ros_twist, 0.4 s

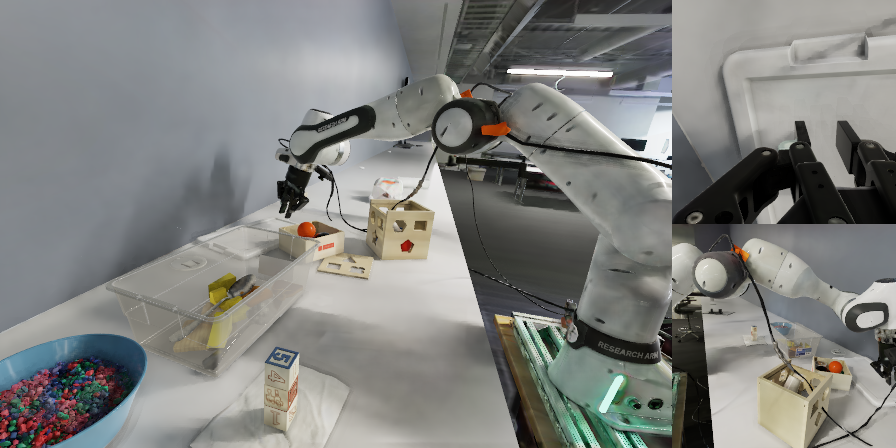R 779 -356 57, 32 -6 -94, -86 39 -32, 26. Camera 365 617 354, 23 -93 -30, -96 -26 8

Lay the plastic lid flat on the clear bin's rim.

twist: {linear: {x: -0.001, y: 0.000, z: -0.001}, angular: {x: 0.00, y: 0.00, z: 0.00}}
gripper: {position: 0.026}
